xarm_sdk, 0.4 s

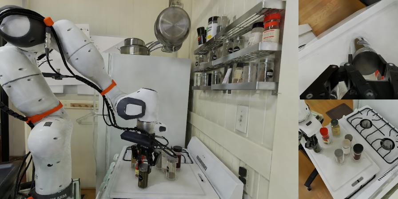R 341 -39 118, 0 1 -100, -56 83 1, 45. Camera 75 -609 467, 43 90 -7, 90 -42 5
arm.set_servo_cartesian([340.7, -38.6, 117.8, 179.6, 0.4, -146.0])
arm.set_gripper_position(440)

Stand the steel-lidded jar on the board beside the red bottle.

arm.set_servo_cartesian([341.0, -42.9, 115.8, 180.0, 0.1, -145.6])
arm.set_gripper_position(51)
